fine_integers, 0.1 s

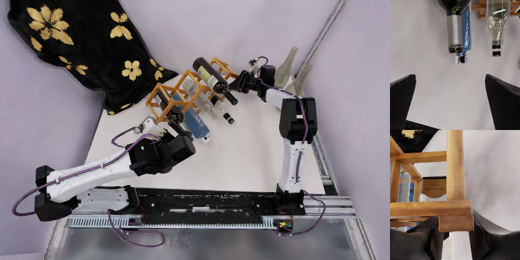R 566 -138 116, 58 76 -30, 36 -57 -74, 28. L 199 100 228, 81 2 -58, 42 -72 55, 84. Camera -111 13 854, 49 3 -87, 1 -100 -3
56552,-13796,11596,-19811,-263,-8904,2847,19907,10036,22835,23540,9601,12179,8440

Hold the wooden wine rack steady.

56315,-13849,11613,-19799,-357,-8870,0,19694,9809,22825,23552,9561,12054,8500
